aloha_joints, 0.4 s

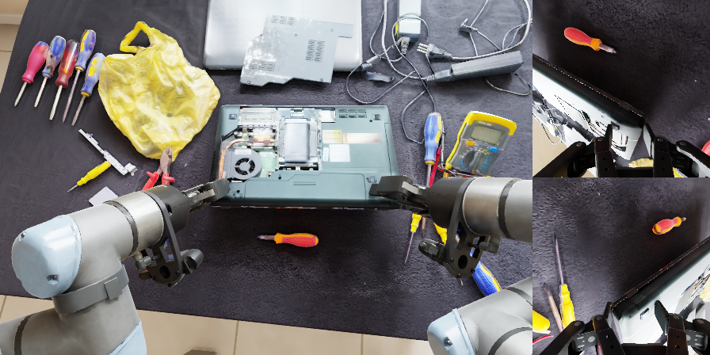R joints -62 -102 -142 2 109 -133, 438 -126 65, 25 51 -82, 17 81 56, 60. L joints -69 -89 -155 -3 58 173, 421 175 74, 50 -37 -79, -22 82 -52, 45. Camera 257 38 702, 30 7 -95, 10 -99 -4
[-1.205, -1.557, -2.701, -0.054, 1.021, 3.019, 0.52, -1.090, -1.773, -2.473, 0.043, 1.906, -2.328, 0.68]

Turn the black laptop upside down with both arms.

[-1.182, -1.623, -2.725, 0.007, 0.984, 3.082, 0.05, -1.114, -1.822, -2.465, 0.055, 1.968, -2.398, 0.25]
